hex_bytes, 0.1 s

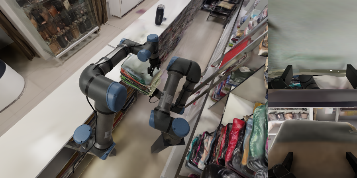R 89 1003 706, -80 -31 52, -55 0 -84, 88. L 171 799 662, 16 98 -12, 63 -1 78, 88. Camera 1326, 0 85 53, 100 0 0

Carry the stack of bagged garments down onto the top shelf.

8117E57E68008008000007F5820817800800800002
